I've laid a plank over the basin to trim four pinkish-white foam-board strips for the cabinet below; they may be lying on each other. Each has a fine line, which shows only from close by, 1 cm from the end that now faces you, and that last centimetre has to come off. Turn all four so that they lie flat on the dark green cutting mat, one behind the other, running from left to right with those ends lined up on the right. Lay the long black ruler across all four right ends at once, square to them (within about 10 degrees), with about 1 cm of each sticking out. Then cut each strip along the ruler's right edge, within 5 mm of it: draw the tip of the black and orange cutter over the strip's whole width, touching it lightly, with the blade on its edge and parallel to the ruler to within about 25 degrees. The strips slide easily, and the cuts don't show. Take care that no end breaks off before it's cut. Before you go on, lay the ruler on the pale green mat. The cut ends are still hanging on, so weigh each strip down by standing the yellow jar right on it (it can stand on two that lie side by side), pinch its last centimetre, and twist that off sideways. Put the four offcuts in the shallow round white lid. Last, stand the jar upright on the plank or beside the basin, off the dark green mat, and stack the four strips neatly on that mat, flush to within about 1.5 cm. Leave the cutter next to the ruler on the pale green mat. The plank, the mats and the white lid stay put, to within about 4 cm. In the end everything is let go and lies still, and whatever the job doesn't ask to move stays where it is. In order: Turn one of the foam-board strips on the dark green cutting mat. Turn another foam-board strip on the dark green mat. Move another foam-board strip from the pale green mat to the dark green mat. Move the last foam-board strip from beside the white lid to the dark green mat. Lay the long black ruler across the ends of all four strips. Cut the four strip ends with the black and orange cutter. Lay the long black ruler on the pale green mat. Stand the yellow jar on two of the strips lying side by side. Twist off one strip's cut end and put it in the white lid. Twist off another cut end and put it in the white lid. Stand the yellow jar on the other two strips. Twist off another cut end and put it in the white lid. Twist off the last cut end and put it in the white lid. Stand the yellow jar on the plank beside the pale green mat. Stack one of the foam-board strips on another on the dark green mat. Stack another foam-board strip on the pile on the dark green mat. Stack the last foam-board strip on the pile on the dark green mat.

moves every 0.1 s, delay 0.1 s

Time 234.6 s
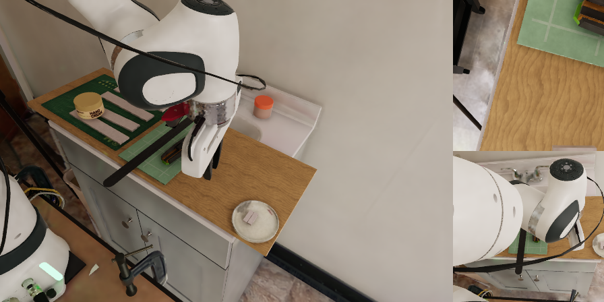C544 R503620354501600506535494593028e418484311

R566508439493515502490
R557511449493513503490
R548514457494510503490
R535519469495507503490
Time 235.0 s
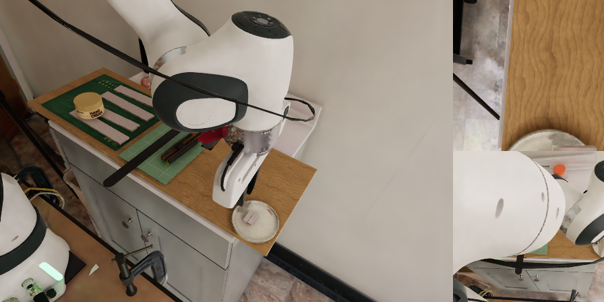C544 R521620337502600504551496586028e427484314

R526523478496505503490
R518523486497503503490
R515522490497502502490
R514519492497501501490
